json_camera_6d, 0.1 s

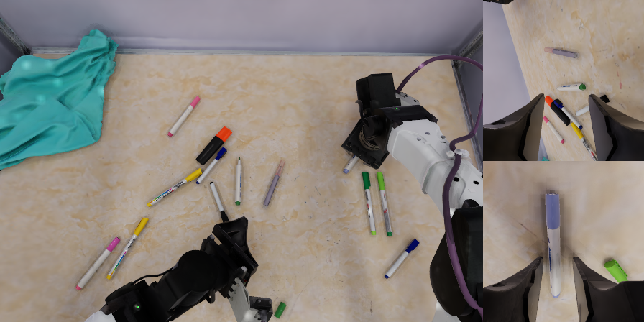R 274 -17 786, 27 4 96, 78 57 -25, 35. L -3 138 644, 70 -25 67, -26 78 57, 47. Camera 747, -1 -36 -93
{"right": {"position": [0.274, -0.017, 0.786], "rotation": [0.563, -0.817, -0.122, 0.781, 0.574, -0.247], "gripper": 0.035}, "left": {"position": [-0.003, 0.138, 0.644], "rotation": [0.663, 0.575, -0.480, -0.262, 0.779, 0.570], "gripper": 0.047}}

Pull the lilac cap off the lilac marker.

{"right": {"position": [0.272, -0.016, 0.793], "rotation": [0.559, -0.821, -0.120, 0.786, 0.570, -0.238], "gripper": 0.035}, "left": {"position": [-0.003, 0.138, 0.644], "rotation": [0.663, 0.575, -0.480, -0.262, 0.779, 0.570], "gripper": 0.048}}
